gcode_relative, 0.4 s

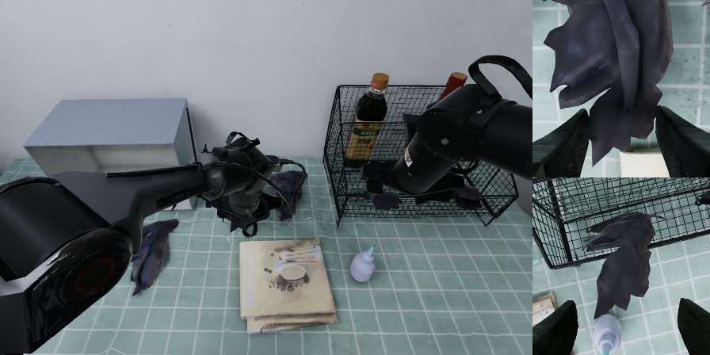R 346 -199 184, 32 -12 -94, -23 -97 5, 69. L 392 79 64, 28 10 -95, 1 -99 -10, 46. Camera 26 38 561, 69 -2 -72, -2 -100 1

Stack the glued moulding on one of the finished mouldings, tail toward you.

T1 G91 G1 X0.0 Y0.0 Z0.0 A0.0 B0.0 C0.0 S70.1
T2 G91 G1 X49.4 Y24.1 Z-7.1 A-0.2 B0.1 C-2.0 S40.9
